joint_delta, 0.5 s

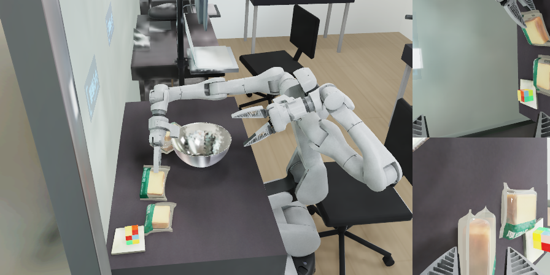R joints 4 -17 -55 -39 -19 67 58, 625 81 84, 9 73 -67, 8 67 74, 50. L joints 136 64 -153 -165 -42 53 -70, 308 282 404, 93 -1 -36, -36 3 -93, 119. Camera 565 1507 1223, -9 -82 -56, -99 11 0

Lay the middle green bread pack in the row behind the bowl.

R491500499510469511465569
